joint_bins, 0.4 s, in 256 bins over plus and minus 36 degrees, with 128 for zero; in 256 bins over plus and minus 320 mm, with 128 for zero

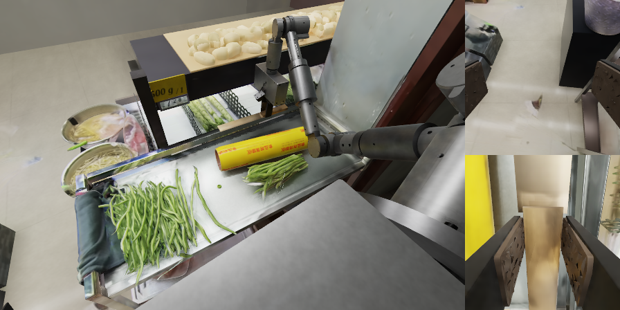R joints 134 -89 -48 -77 -4 122 -103, 597 -512 125, -1 0 -100, 99 -14 -1, 25. L joints 119 124 -87 -109 10 26 -3, 438 454 -15, 79 3 -61, 2 -100 -2, 78. Torso joints 396. Base. Head -32 49. Camera 74 -32 661, 56 -35 -75, -53 -85 0

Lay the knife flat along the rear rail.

129 127 125 131 130 126 125 47 128 128 128 128 128 128 128 254 128 128 128 128 128 128
